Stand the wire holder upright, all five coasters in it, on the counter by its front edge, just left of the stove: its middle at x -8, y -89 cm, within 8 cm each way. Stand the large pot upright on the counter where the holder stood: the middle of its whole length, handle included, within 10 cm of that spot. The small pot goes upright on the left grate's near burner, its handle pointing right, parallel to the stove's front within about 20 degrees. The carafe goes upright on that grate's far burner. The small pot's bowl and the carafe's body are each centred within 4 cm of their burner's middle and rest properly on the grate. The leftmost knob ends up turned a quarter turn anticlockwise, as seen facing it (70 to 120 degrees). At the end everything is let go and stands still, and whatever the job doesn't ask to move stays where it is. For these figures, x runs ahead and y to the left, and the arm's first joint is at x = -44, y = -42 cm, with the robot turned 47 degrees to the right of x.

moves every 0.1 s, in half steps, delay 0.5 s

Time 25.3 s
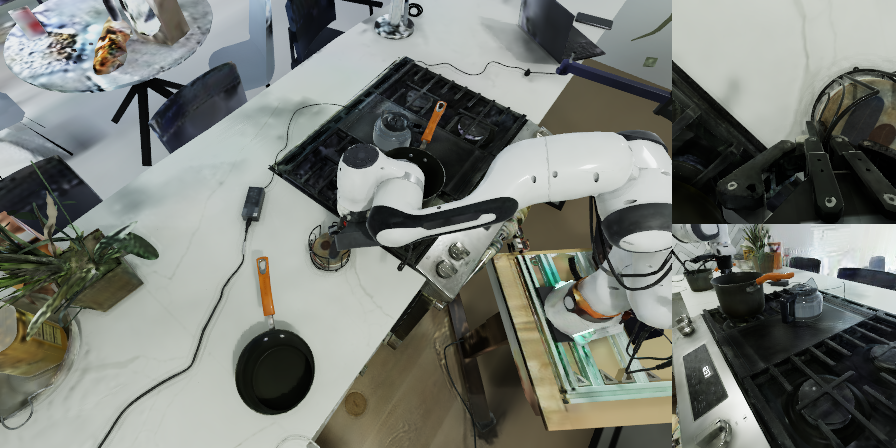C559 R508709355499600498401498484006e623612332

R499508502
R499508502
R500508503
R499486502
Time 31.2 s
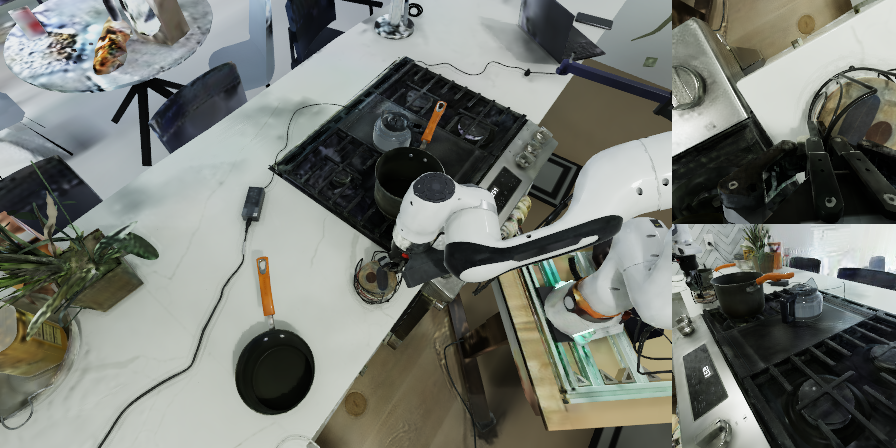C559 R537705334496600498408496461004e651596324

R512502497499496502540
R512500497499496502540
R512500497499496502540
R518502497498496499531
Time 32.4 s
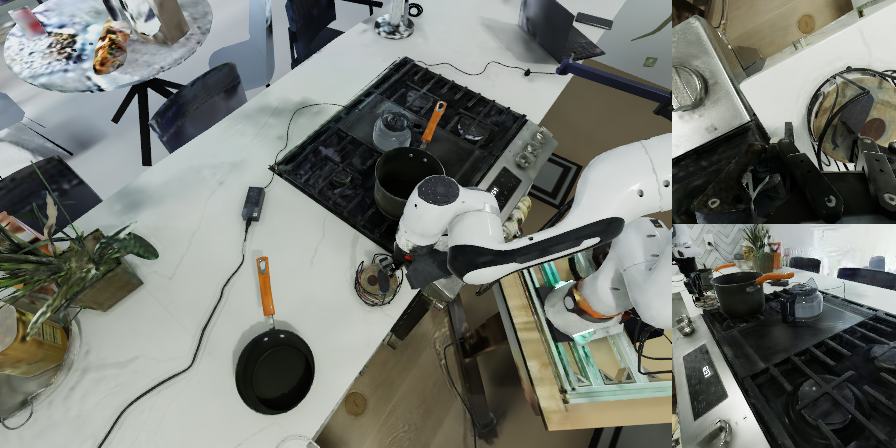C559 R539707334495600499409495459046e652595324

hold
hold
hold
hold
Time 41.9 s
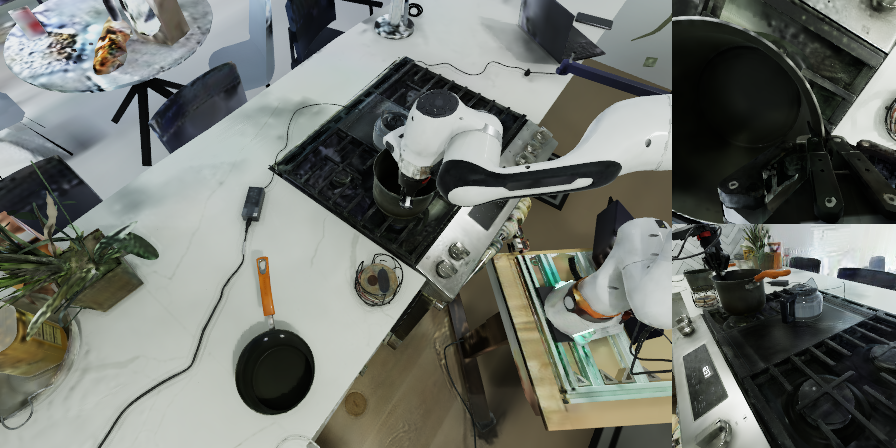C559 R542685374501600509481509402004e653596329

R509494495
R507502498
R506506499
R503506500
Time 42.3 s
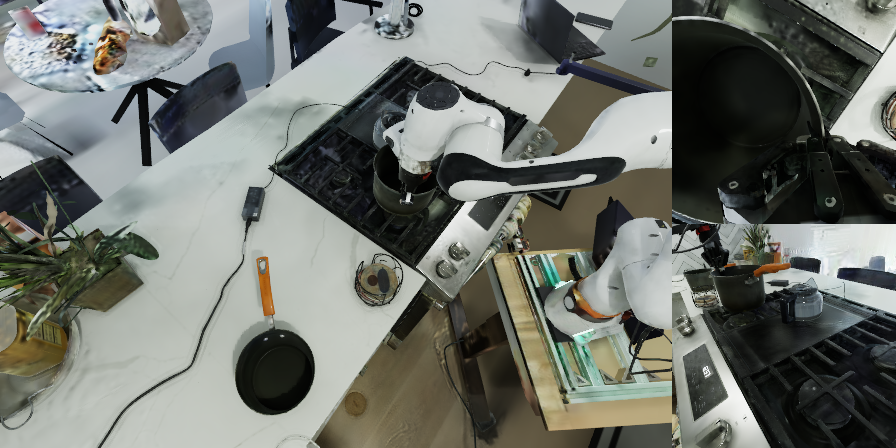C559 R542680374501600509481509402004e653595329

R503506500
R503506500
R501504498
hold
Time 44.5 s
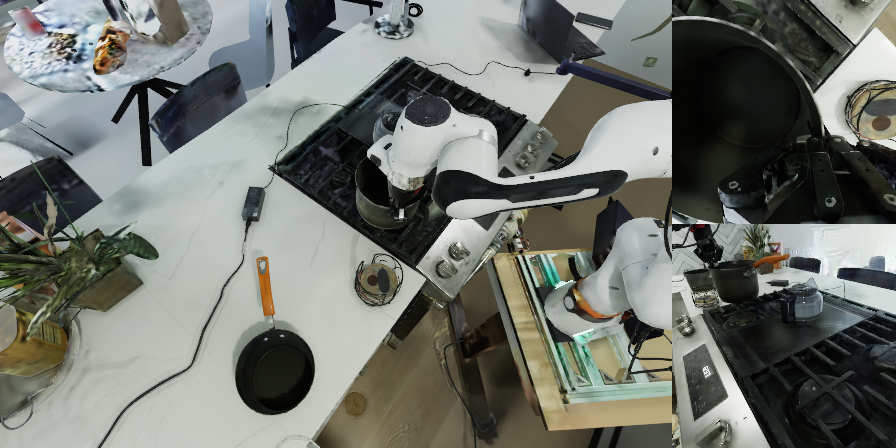C559 R532678361498600508502508400004e649597328

R410510443501466493496
R408512445501466493496
R408522445502468494496
R407528446503468492496
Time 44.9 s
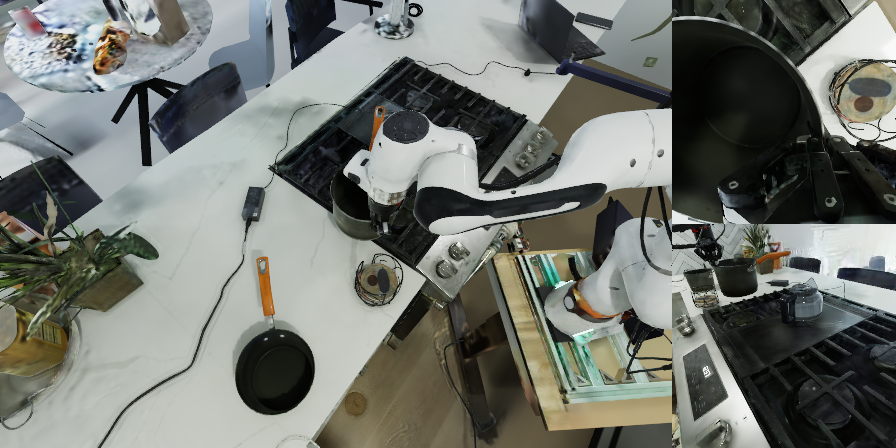C559 R520679352496600508518508402004e641600327

R429526464503478492496
R440538473503482492496
R451544484505484494496
R460544489505486494496
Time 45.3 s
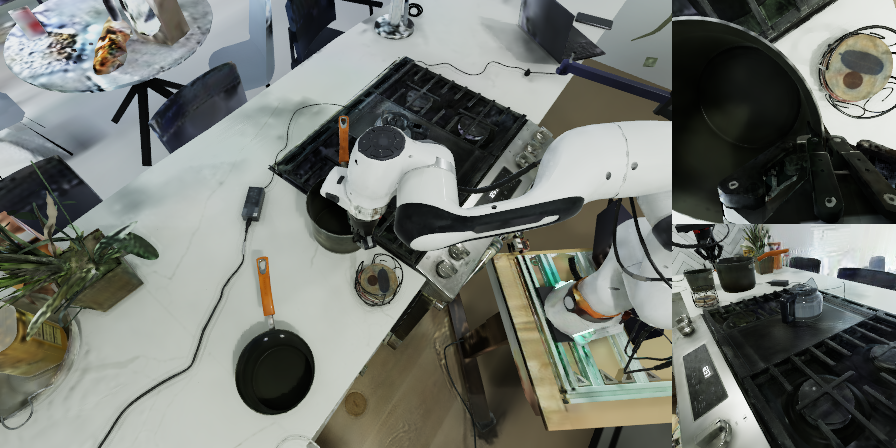C559 R508679343494600506535508407004e632605327

R469544494507490495496
R476542498505494497496
R480538502507496498496
R482530503507498498496
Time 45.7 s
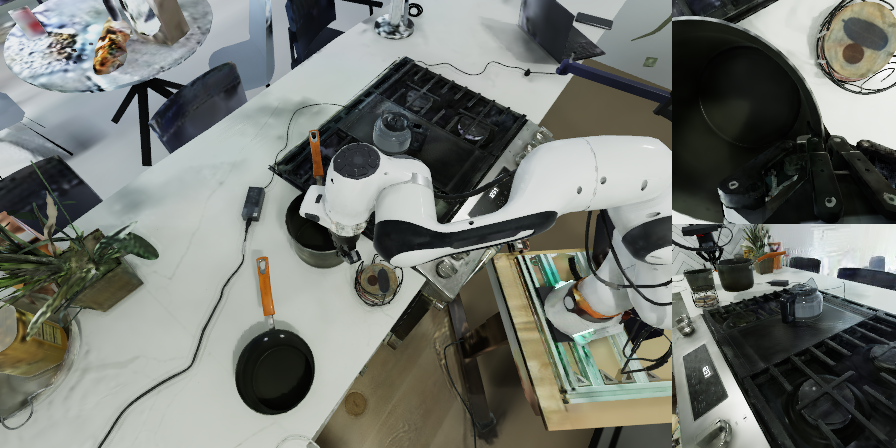C559 R499683336494600505545507411004e624611326

R482528503507498501496
R483528505507498501496
R483530505507498501496
R486528504507498501496
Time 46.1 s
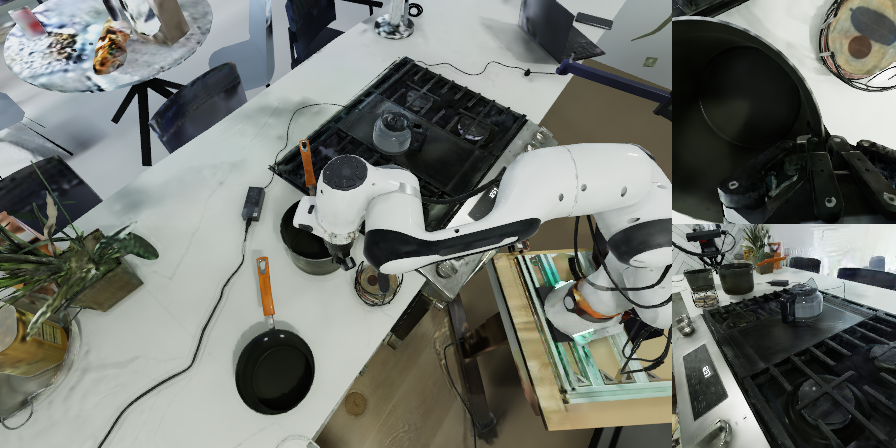C559 R497688334496600504549506413004e620614326

R489530504508498499496
R489530504508498499496
R491526505508498499496
R491522505507498501496
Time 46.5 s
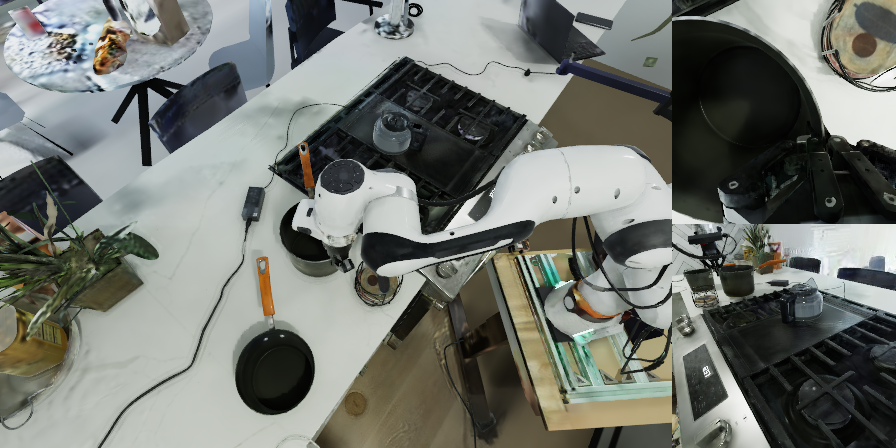C559 R496691334496600504549505413004e619615326

R491518505507498501540
R492516504508498499540
R495518503507498498540
R500522503507498495532
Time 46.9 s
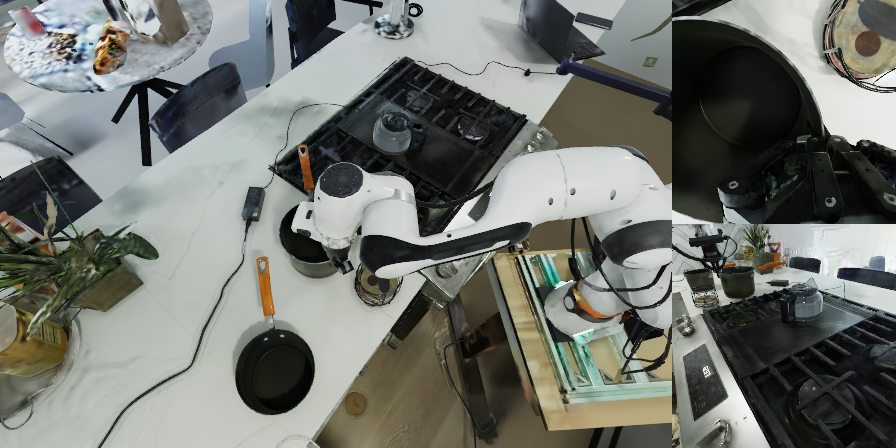C559 R496693334496600504549505413004e619615326

R502526501504500495523
R502526501504500495514
R502522501501502496505
R502516501
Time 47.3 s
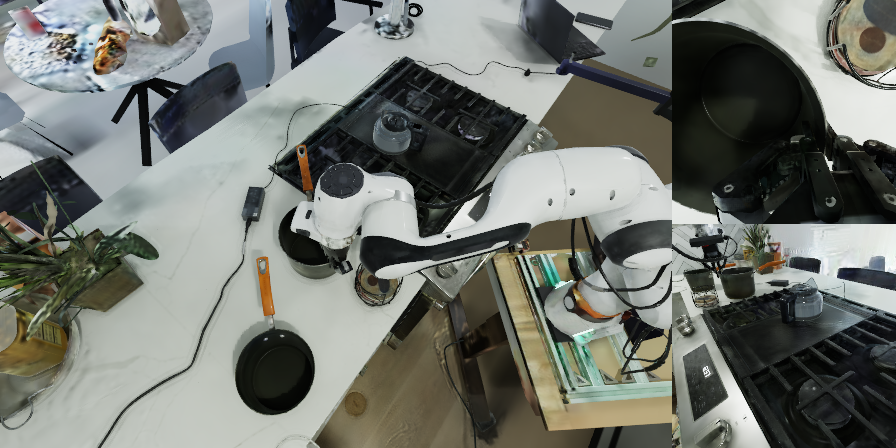C559 R495692334494600505549507413018e619615326

R499506502
hold
R498494499
R497494498
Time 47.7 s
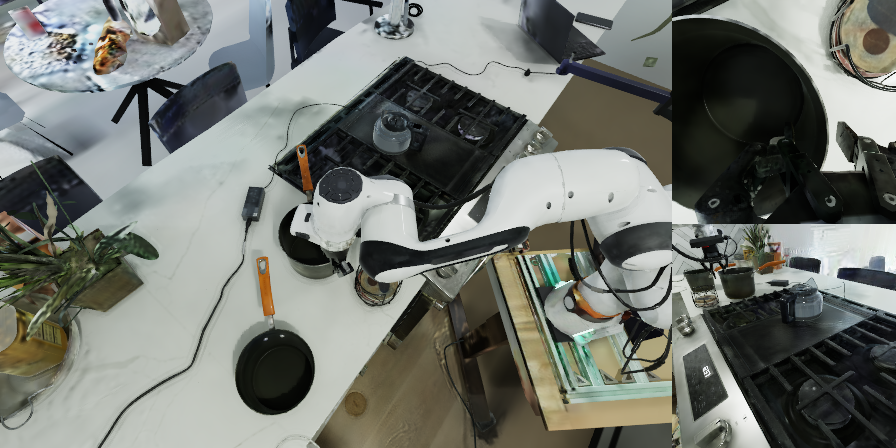C559 R495694334495600507551508414046e618616326

R500496497
R501498496
R502500497
R502500497
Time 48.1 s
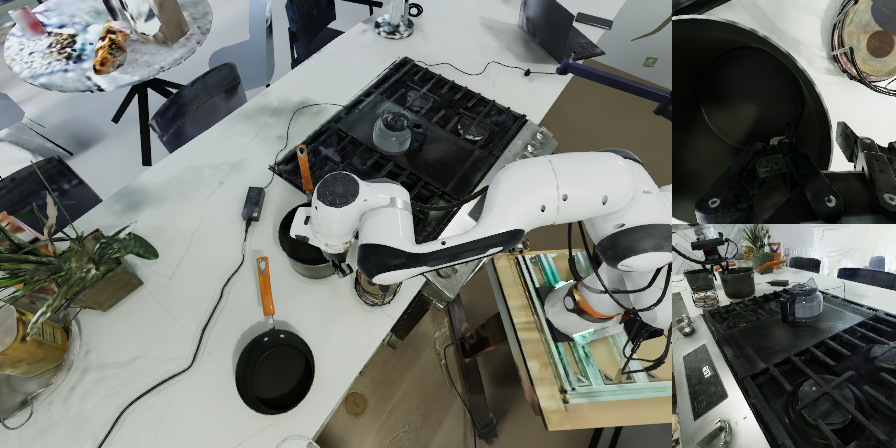C559 R495696335496600507550508414046e617617326

hold
hold
hold
hold
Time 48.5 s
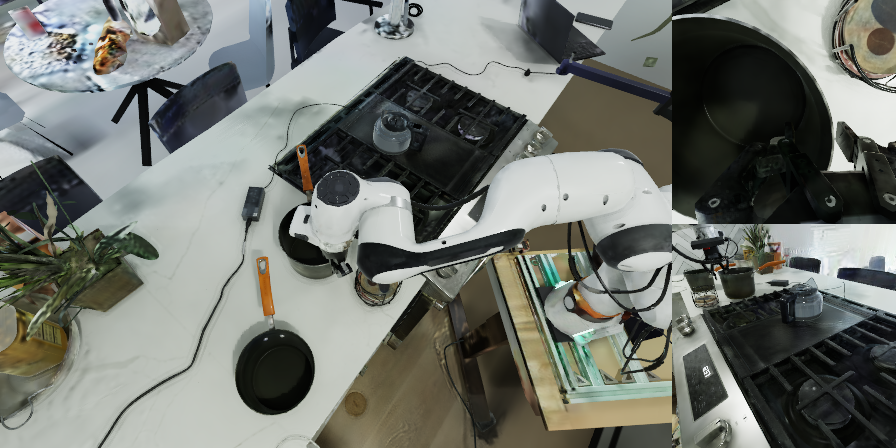C559 R495695335496600507550508414046e617617326

R501472496
R502442494
R502420488499508502500
R501410483495516503500
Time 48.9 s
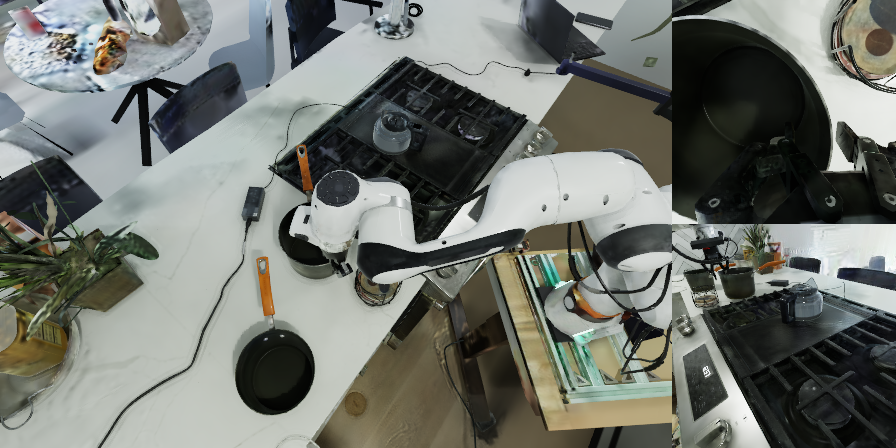C559 R495695335496600507550508414046e617617326

R499420466492530507500
R496434451489542507500
R493454435488548508500
R490468426488552508500
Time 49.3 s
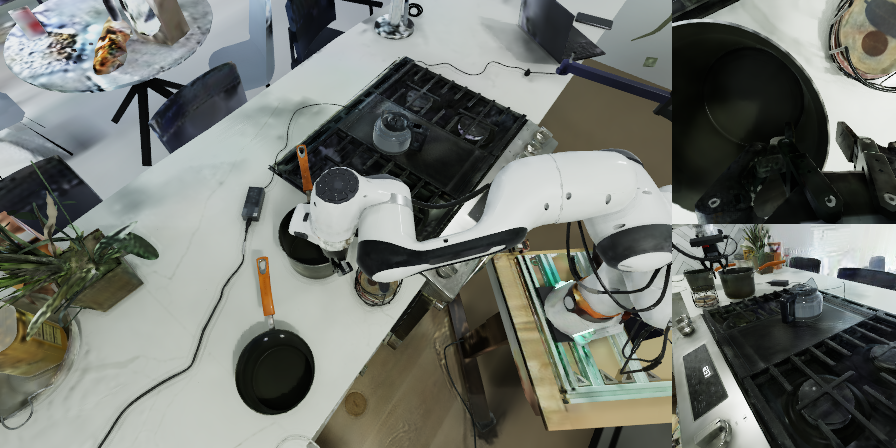C559 R495692335497600507549508413046e617616326

R485480422488554511500
R484486421490554513500
R480492423492554514500
R476494424492554517500
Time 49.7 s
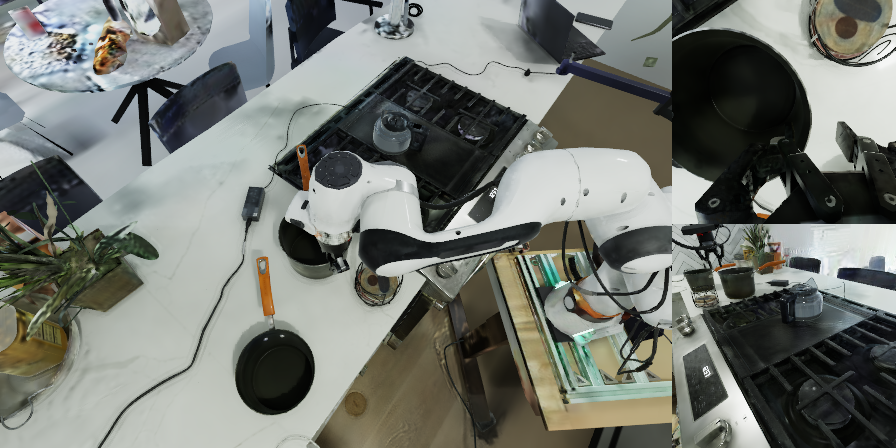C559 R494680330494600505535506407046e618616324

R473496428492554517500
R474500430493554518500
R473504435493556518500
R473508438495556519500
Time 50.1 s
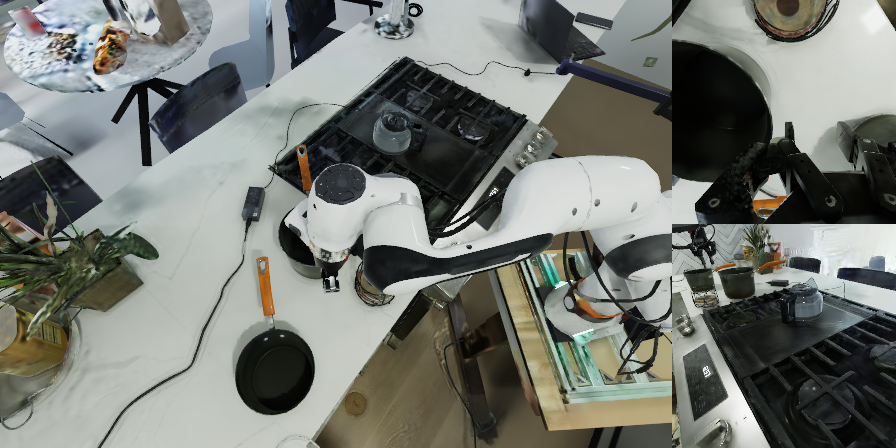C559 R492678318491600502509503400046e618616321

R474508443498554519500
R476508453502548517500
R479508465503538515500
R482506475503526512500
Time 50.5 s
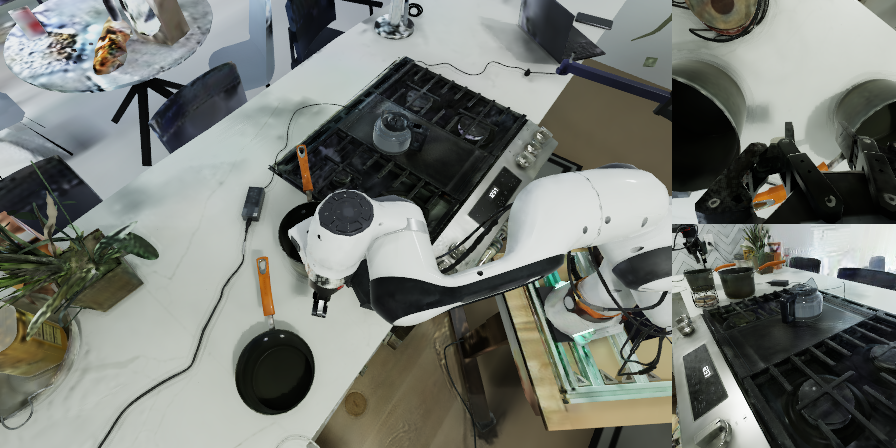C559 R489676305485599502482499402046e618616317

R481504482504518511500
R482502491504512508500
R481502492504510508500
R479500494505508507500
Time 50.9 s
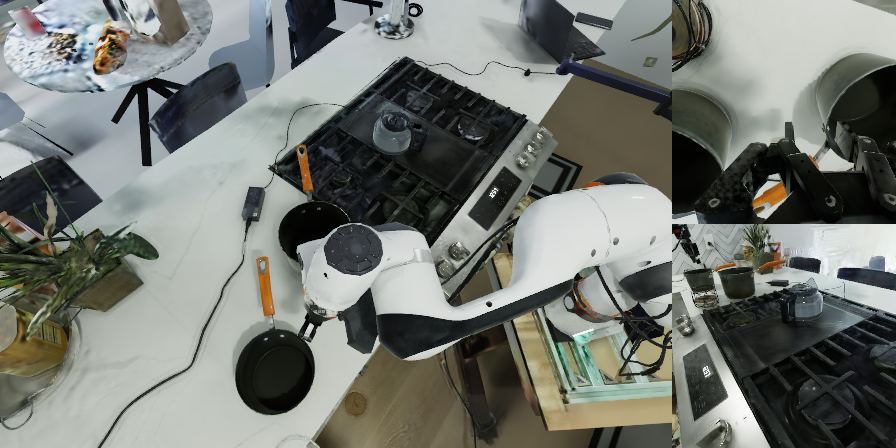C559 R486677294480598504457494410046e618617312

R479500494505506507500
R481500492505506507500
R482502493505504507500
R486500499506504505500
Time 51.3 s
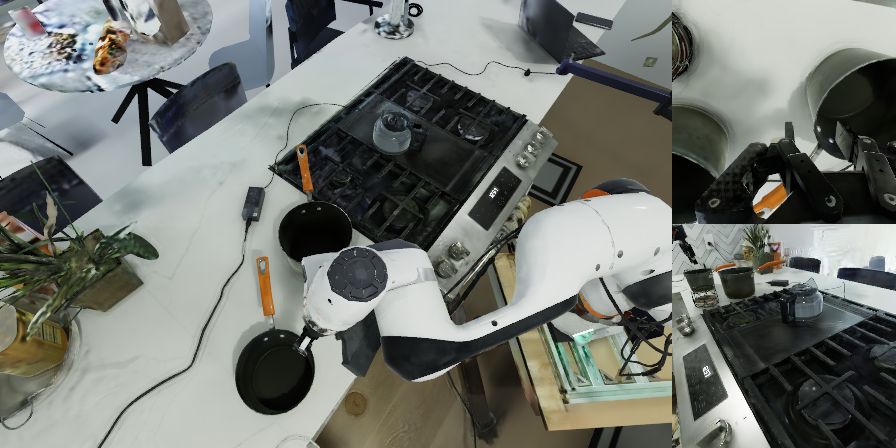C559 R485677289478597505448493415046e618617310

R488500506506502505500
R490500510506502505500
R490500513505500504500
R490500513
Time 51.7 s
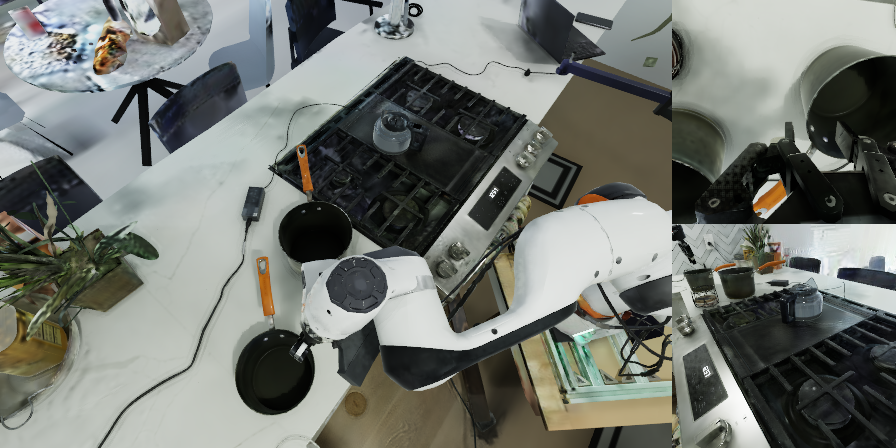C559 R484677287477597506445492417046e617619309

R491500511
R491500508
R493500505
R494500501
